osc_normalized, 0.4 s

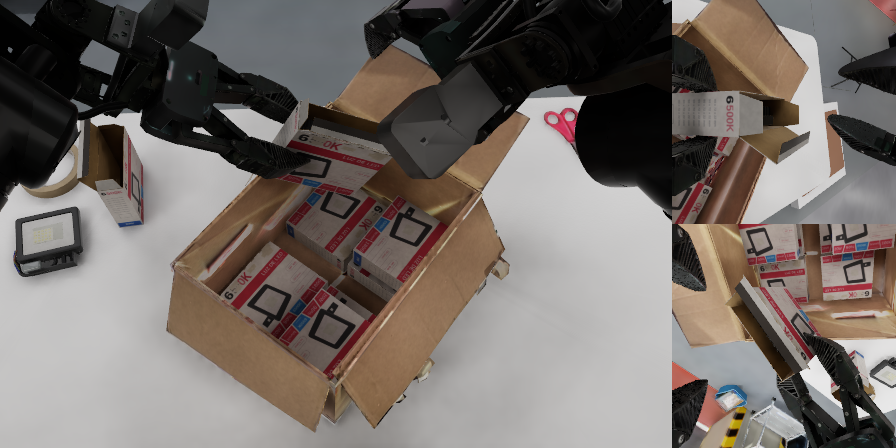R 556 -131 354, 50 30 -82, 60 56 57, 79. L 558 -32 281, -10 -79 -61, -98 18 -7, 37. Camera 156 -13 838, 48 -7 -88, -14 -99 0

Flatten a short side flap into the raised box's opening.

[0.045, -0.047, 0.035, 0.299, 0.290, -0.218, -0.41, 0.034, 0.031, 0.064, -0.017, -0.052, 0.035, 0.58]
